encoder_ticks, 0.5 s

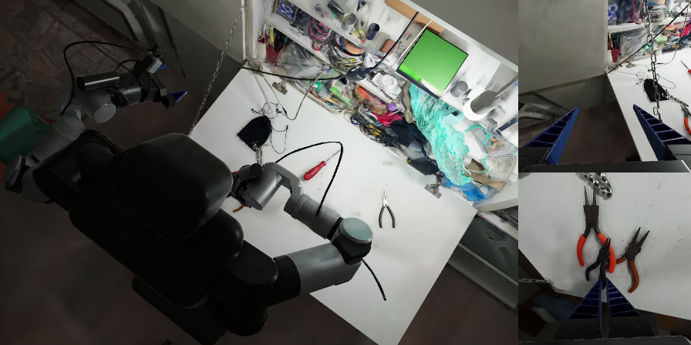R joints -58 -45 81 -120 -61 57 8, 174 -5 24, -10 36 -93, -20 -92 -34, 10. L joints 25 36 27 -142 56 59 97, 340 319 197, 78 -22 -59, -27 -96 -1, 103. Camera 60 -203 1276, 17 13 -98, 58 -81 0
1387,1536,2974,688,1351,2701,2135,10,2332,2461,2350,429,2684,2721,3149,103

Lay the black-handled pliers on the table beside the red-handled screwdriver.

1340,1472,2927,643,1254,2724,2109,0,2332,2461,2350,429,2684,2721,3149,103
